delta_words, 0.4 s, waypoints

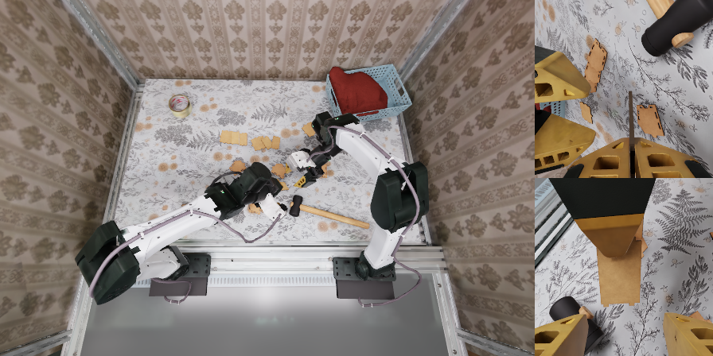R 90 719 255, -67 64 -39, -46 5 88, 46. L 37 717 218, 61 72 34, -58 69 -43, 2. Camera 850, 1 94 33, 100 -1 0

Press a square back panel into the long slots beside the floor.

R right 55 down 26 away 74 tipnear 7 cw 16 tipright 21 open 18 L left 68 down 37 near 67 tipnear 27 ccw 25 tipleft 20 close 2
